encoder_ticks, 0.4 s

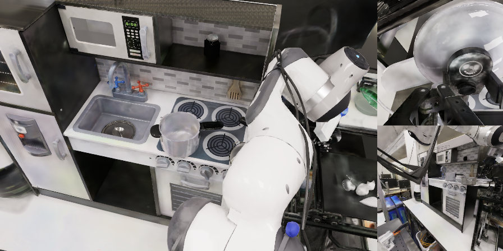R joints -15 43 -11 -57 31 99 -93, 744 -190 578, 18 35 -92, -89 45 0, 49. Camera 51 -51 1294, 68 12 -73, 17 -99 0
1874,2536,1919,1400,2404,3179,990,49

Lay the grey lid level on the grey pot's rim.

1867,2470,1919,1380,2403,3133,998,9
